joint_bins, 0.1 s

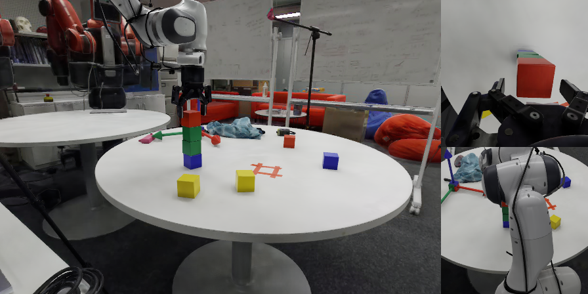R joints 9 23 -11 -104 8 127 97, 643 5 183, 0 4 -100, 98 -22 -1, 89. Camera 25 -567 324, 77 57 -28, 59 -81 1

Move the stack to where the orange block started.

123 128 129 127 136 128 119 255
